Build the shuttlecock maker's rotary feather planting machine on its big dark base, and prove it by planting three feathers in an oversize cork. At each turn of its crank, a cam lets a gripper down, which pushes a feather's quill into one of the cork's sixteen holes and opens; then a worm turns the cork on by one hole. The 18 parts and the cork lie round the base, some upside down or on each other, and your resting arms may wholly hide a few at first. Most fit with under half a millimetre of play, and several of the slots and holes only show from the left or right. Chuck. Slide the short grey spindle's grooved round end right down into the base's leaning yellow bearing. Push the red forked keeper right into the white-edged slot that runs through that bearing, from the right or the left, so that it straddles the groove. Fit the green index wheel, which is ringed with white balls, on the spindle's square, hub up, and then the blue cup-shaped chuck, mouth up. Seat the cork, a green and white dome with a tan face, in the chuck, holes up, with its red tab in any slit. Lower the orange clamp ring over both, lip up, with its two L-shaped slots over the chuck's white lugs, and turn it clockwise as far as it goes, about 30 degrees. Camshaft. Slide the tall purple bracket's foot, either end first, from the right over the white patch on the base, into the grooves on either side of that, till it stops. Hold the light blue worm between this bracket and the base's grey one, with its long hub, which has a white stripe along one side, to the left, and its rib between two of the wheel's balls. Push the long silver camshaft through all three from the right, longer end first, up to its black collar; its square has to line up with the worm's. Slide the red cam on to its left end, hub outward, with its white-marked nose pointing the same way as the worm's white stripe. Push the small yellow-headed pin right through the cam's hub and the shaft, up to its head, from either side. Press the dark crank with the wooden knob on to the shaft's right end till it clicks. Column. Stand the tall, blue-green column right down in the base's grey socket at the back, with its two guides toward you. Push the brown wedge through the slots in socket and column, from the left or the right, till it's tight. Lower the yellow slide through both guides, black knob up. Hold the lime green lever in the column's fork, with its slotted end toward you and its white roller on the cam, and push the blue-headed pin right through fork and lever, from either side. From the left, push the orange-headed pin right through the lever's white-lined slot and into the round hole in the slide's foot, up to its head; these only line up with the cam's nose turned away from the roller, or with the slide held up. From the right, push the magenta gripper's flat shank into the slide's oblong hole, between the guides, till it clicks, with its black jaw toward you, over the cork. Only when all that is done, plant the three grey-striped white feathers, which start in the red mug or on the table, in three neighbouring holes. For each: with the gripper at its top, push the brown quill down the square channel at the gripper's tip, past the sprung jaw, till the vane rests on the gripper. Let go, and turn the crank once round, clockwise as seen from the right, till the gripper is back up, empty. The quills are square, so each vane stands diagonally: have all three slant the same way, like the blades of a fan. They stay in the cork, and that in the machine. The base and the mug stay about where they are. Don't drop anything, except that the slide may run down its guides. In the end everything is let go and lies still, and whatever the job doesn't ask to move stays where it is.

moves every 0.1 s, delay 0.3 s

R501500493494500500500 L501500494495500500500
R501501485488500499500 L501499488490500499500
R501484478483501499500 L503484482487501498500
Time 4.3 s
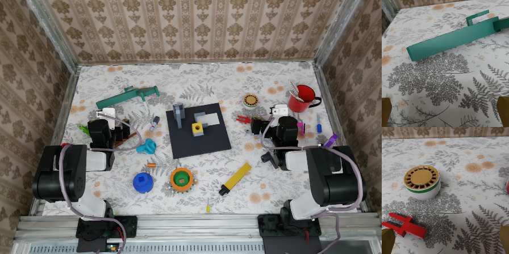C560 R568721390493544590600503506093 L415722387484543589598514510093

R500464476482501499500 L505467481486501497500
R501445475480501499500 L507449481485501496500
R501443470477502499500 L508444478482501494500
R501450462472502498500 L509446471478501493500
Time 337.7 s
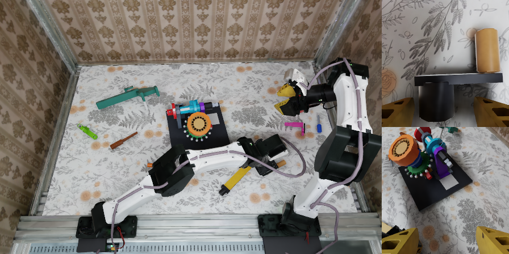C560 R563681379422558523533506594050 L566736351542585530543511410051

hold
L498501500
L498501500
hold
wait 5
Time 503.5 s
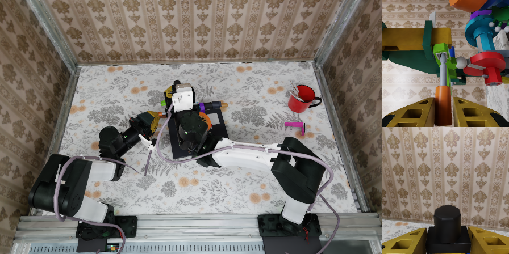C560 R484662382480492598598501520034 L467694374571499571501600501014

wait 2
L502500501500499500508
L504501501
L507501501
L507501501500500501500
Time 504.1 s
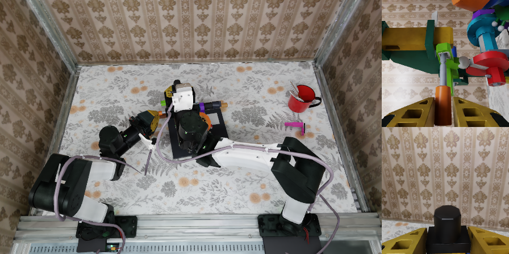C560 R484661382480492598598501520034 L467693374571498571501600501014

L508499501500501500500
L508500500
L509501499499502500500
L508501499
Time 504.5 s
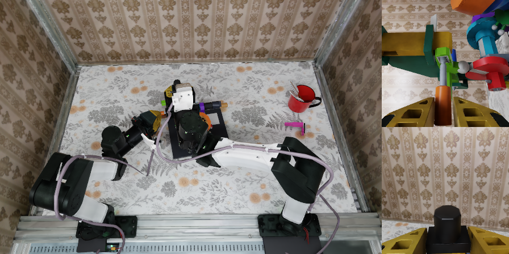C560 R484661382480492598598501520034 L469693374571499571501600501014

L510501499
L512501499
R500502500 L510502498
R500503500 L511502498
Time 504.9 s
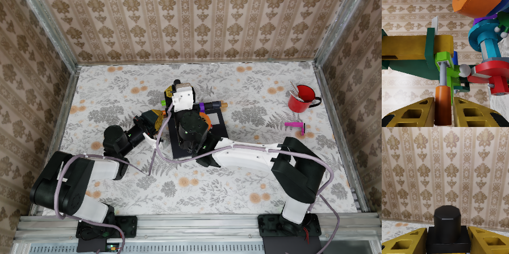C560 R484661382480492598598501520034 L471693375570498571501600502014

R499503500 L511502499
R500503500 L511502498499503500500
R500503500 L511502498
R500503500 L511502498
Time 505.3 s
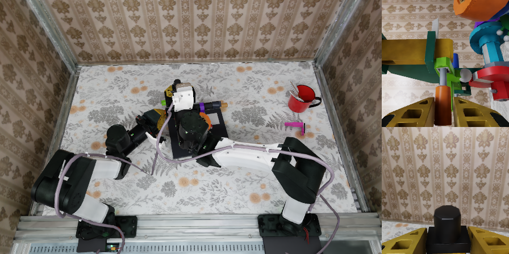C560 R484661382480492598598501520034 L473692375570498571501600502014

R499503500 L510502498
R500503500 L511502498
R500503500 L512502498
R500503500 L511502498
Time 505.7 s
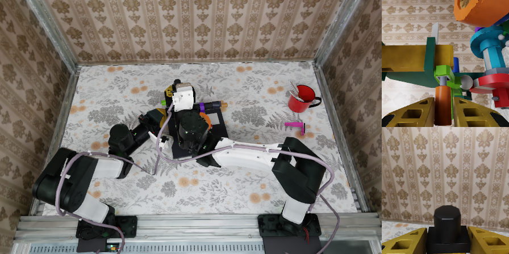C560 R484661382480492598598501520034 L475692376570498571501600502014

R499503500 L511502496499504501500
R500503500 L510502493499505501500
R500503500 L512502492499507501500
R500503500 L513502490499508500500
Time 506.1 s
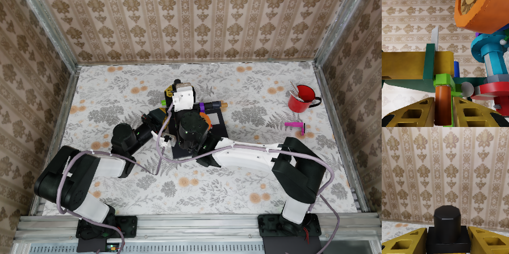C560 R485661382480492598598501520034 L477692376570498571501600502014

R499503500 L515501489499509500500
R499503500 L517501487500511500500
R500503500 L519501485500512500500
R500503500 L521501484500513500500
R500503500 L521501484500513500500
R499502500 L520501484500513500500
R500500500 L500500500500500500500
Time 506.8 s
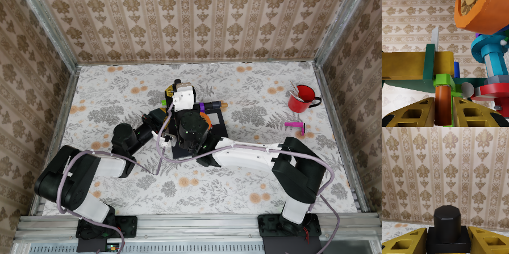C560 R485661383481492598598501519034 L478692376570498571501600502014

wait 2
L502500498
R500502499 L501501498
R500504499 L499501498501501499500
R502504499500501499514 L500501497500502499514
R505503500500502499512 L501502496500503499513
R506506491499503499506 L496503489499503500507
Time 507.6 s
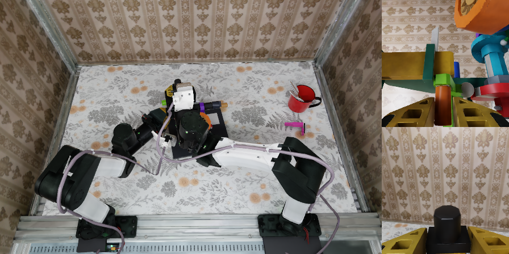C560 R485661383481492598598501519034 L478692376570498571501600502014

R507511483498503496500 L491505483498504500500
R508518474497504494500 L485507476496505501500
R509522469496504492500 L481506471495507501500
R517526468495505489495 L474496473496507500500
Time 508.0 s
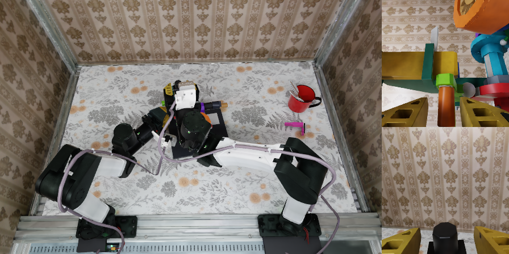C560 R486657381481488597598506520046 L477693376570498571501600502026

R526528468495507485495 L470493474496507500500
R528528472495507484495 L472496477495506500500
R535527484495508481495 L473502476495505500500
R541529495494509477495 L472509475495503500500
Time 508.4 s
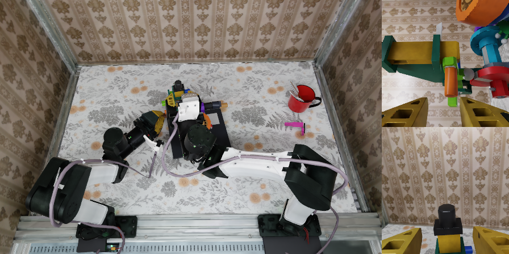C560 R488658371480489597598506521043 L470690371571497571501600503026

R543531502494509474495 L471511475495502500500
R544536508493509471500 L482511480495503499500
R544540514491510468500 L495511484494505499500
R538542514490509468500 L504515487493506499500
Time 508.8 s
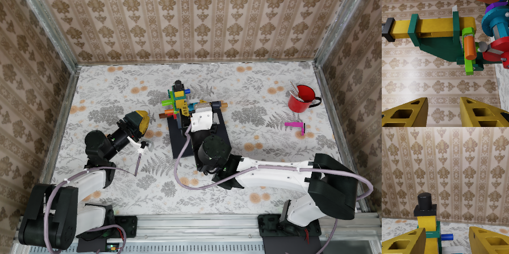C560 R499658365482490598598501518036 L458685368569494572500600507026

R535543515489507467500 L503515489493505499500
R534545516488506466500 L502514490493504499500
R528544514488505468500 L502514490493503499500
R529544515486505467500 L501511492494502499500
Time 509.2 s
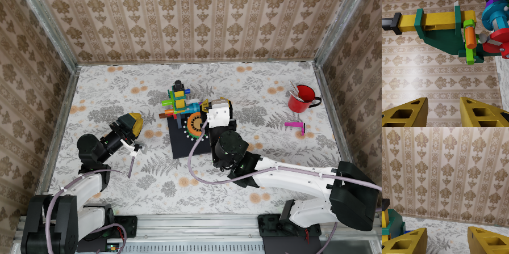C560 R513659368492494599599488508034 L455684366569494572500600509026

R530544516485504467500 L500506496496501499500
R526542513486504470500 L500503499
R527544513484503470500
R529545514482503469500
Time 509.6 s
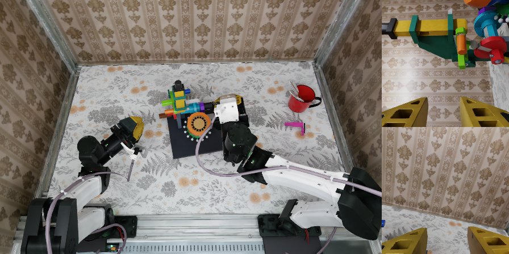C560 R524663374498499600596471501034 L456687363571497570501600504026

R523542510483502473500
R527543511481503472500
R528544511479502471500
R522540508482501475500
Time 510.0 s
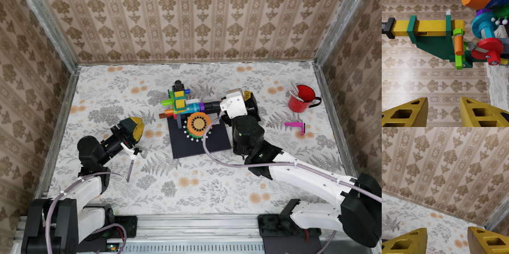C560 R534667379505506600589455498034 L456688363571498570502600502026

R527539509480502475500
R528538509479501475500
R535540510475501473500
R539539511474501474500
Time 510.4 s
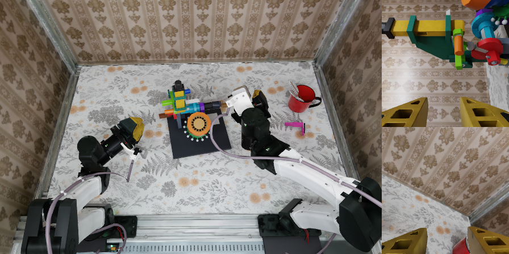C560 R543674383511515598580440501034 L456688363571498570502600502026

R536540508472499475500
R535544506470497475500
R534548503467496476500
R534550501465495478500
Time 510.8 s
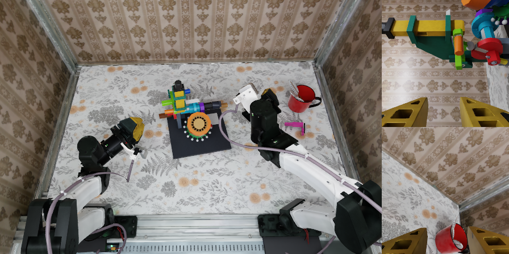C560 R554679387518527595569428507034 L456688363571498570502600502026

R533551498464494480500
R533551495463493483500
R531551491463492485500
R530551488462491487500
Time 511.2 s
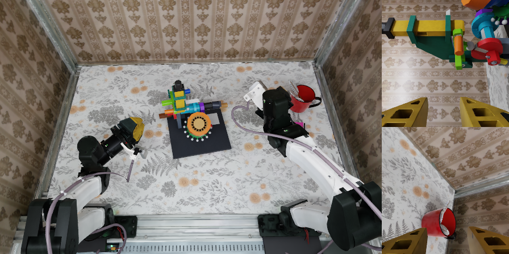C560 R566685390524542588556420523034 L456688363571498570502600502026

R528550485461490490500
R528550482461489493500
R525549478461488496500
R523549475461487499500
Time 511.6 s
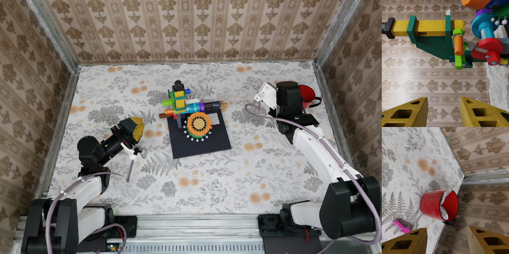C560 R577692390526559577546423543034 L456688363571498570502600502026

R519547473461485502500
R517546471462484505500
R513544468463484508500
R509542466464483511500
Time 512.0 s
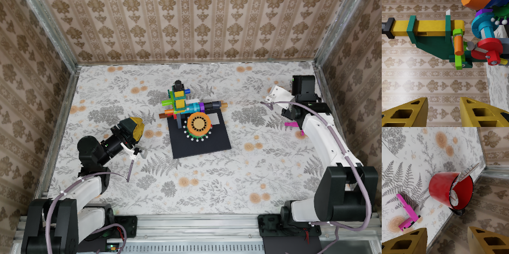C560 R588699389524575562541435564034 L456688363571498570502600502026

R505540465465483515500
R503538465466483517500
R499536466468483520500
R496534466470483523500
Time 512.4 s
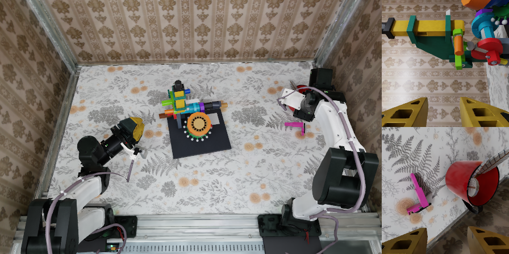C560 R595705386514588546536453580034 L456688363571498570502600502026

R493533469472483526500
R492531471475484527500
R491535479477485528500
R490537484479487527500
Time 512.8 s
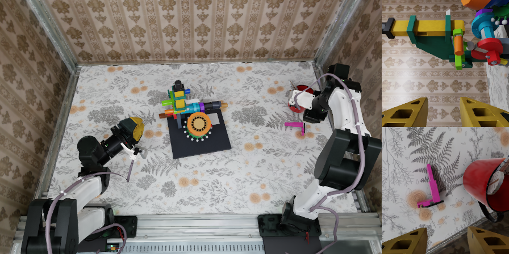C560 R601709384497595531531471590034 L456688363571498570502600502026

R487533484482490523500
R485531483484493517500
R484526483485495513500
R487525486486497510500
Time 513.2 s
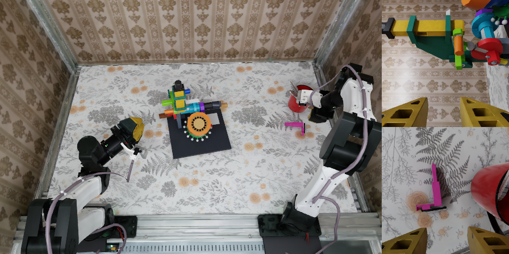C560 R605715387478595522525484595034 L456688363571498570502600502026

R488526486486497510500
R488526483485498509500
R488525484486498509500
R487525484486498508500
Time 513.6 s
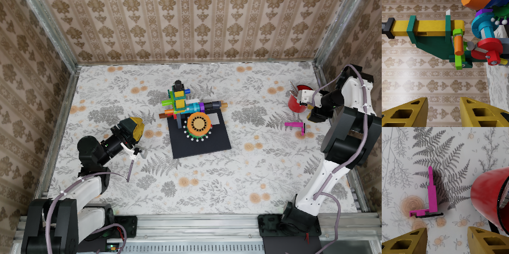C560 R605718389473594520524486596034 L456688363571498570502600502026

R488526484486498508500
R488528485486498508500
R488528486486498508500
R488525485486498508500
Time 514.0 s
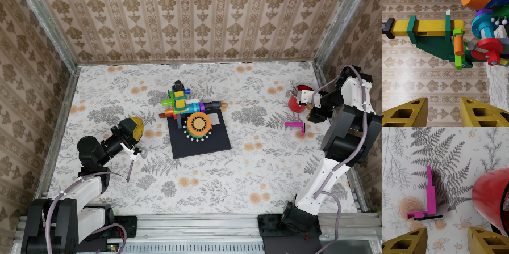C560 R605720390472594519524487596034 L456688363571498570502600502026

R487522484487498508500
R486520482487498507500
R486520481487498507500
R486520481487498508500
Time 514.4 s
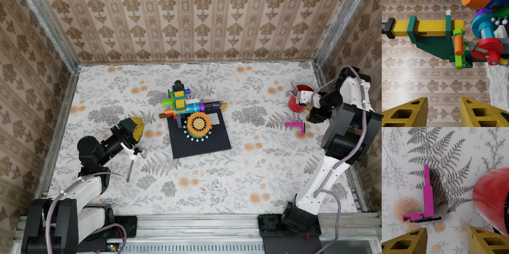C560 R606722391472594518524489596034 L456688363571498570502600502026

R486520481487498508500
R486518481487498507500
R487511481489498506500
R489503484491498505500
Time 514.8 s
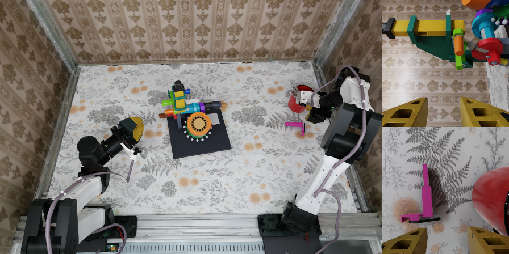C560 R606723391471594517524489597034 L456688363571498570502600502026

R493499487494499504500
R495499490496499503500
R497500493497500501500
R499500496
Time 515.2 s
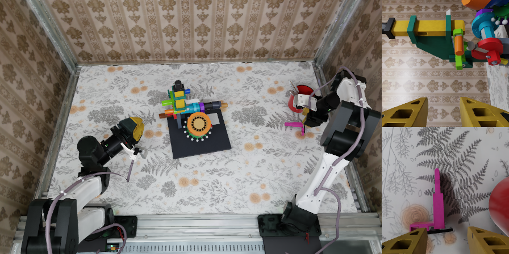C560 R603727388467594510523498597034 L456688363571498570502600502026

R500500498
hold
hold
hold
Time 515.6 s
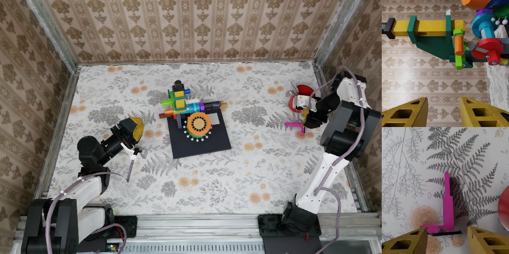C560 R602727386465594507522501597034 L456688363571498570502600502026

R501508502500499499500
R500515504501498498500
R499516504
R499516504501499499500
R499517504
R500518505
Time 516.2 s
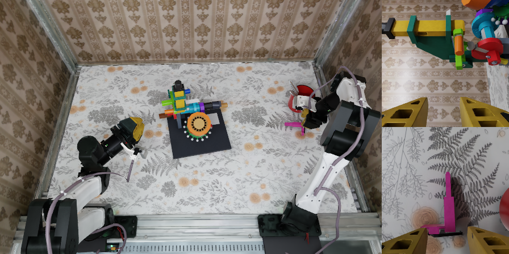C560 R601728386465594506522501598034 L456688363571498570502600502026

R498520504
R498520504
R499516504
R499515505
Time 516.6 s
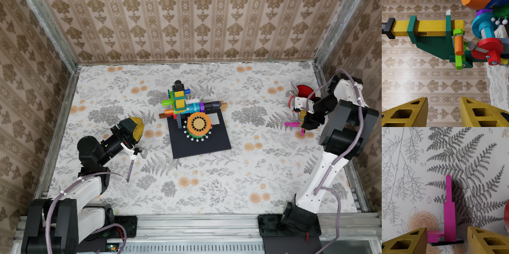C560 R601730386465594506521502598034 L456688363571498570502600502026

R499515505
R498515504
R498516503
R499516503
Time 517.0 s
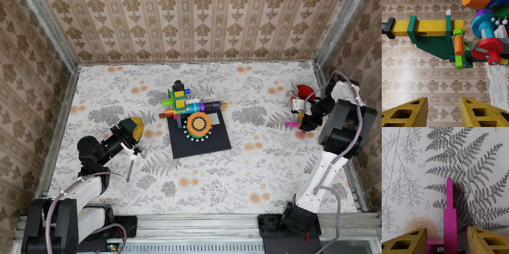C560 R600733387465594506520501598034 L456688363571498570502600502026

R500514503
R501511503
R501509503
R501508502
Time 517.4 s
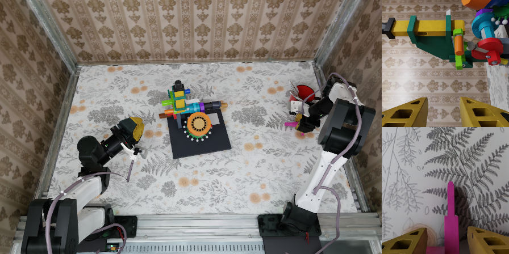C560 R599736387465594506520501598034 L456688363571498570502600502026

R500508502
R500508502
R500506502
R501504502
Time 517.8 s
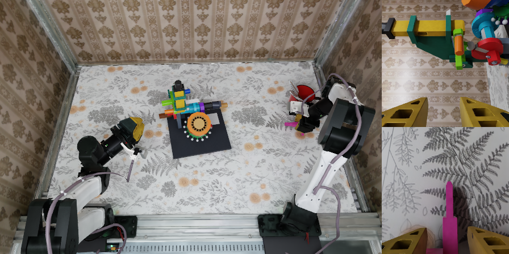C560 R599737387465594506520501598034 L456688363571498570502600502026

R501502501
hold
hold
hold
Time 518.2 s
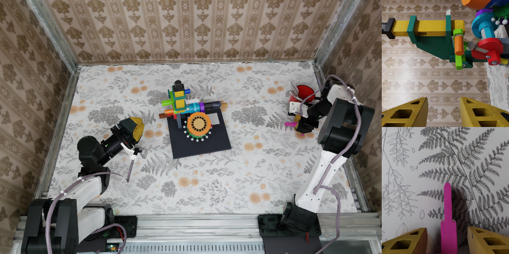C560 R599738387466594507521500598034 L456688363571498570502600502026

hold
R500500499499500500465
R500500499499500500465
R501500499499500500487
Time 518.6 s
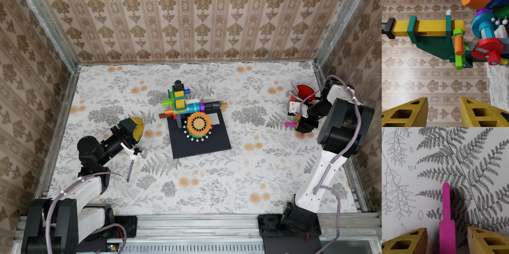C560 R599738388466594507521500598034 L456688363571498570502600502026

R501500499499499500489
R500500499499499500489
R500500499499500500489
hold
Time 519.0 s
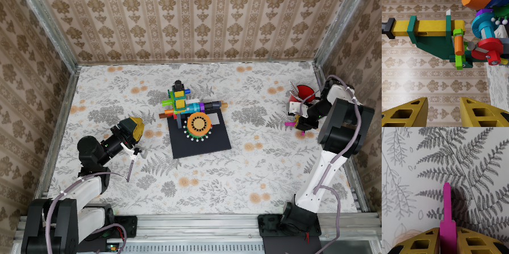C560 R599738388466594507521500598011 L456688363571498570502600502026

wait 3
R499492493499499500490
R497484487498498500490
R499477479498500500490
R500470472498501500490
R489461472501504498490
R476454476504506496490
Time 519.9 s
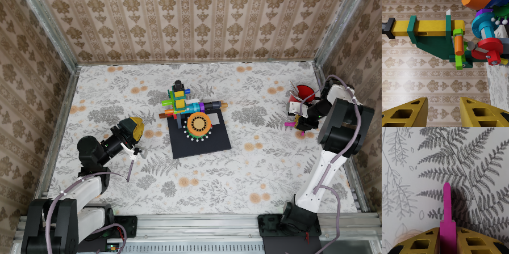C560 R598738387465594506521502598011 L456688363571498570502600502026

R465459484506507496490
R458468492506507496490
R460479498505508497490
R463487503506509497490
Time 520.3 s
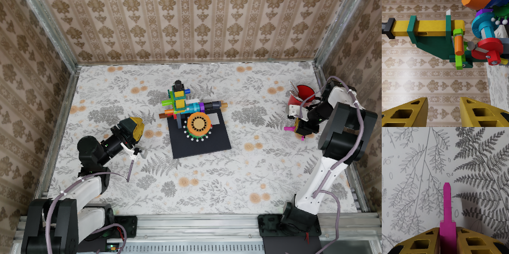C560 R594731378466594503524505597011 L456688363571498570502600502026

R465490507508510497490
R466490509510509498490
R464492511511508499490
R463494511511508499490
